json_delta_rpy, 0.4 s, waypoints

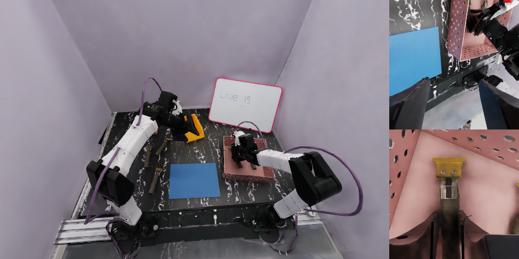R 342 -202 21, 62 15 -77, 24 -97 1, 22. L 318 57 263, 30 -59 -75, 0 -79 62, 61. Camera -124 68 826, 64 -4 -76, -5 -100 1

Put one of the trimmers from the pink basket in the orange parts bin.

{"right": {"position": {"x": -4.1, "y": -0.4, "z": 41.3}, "rotation": {"roll": -1.4, "pitch": -0.2, "yaw": 0.4}, "grip": 0.00}, "left": {"position": {"x": -10.8, "y": -4.1, "z": -12.2}, "rotation": {"roll": 0.4, "pitch": 7.4, "yaw": -0.4}, "grip": 0.69}}
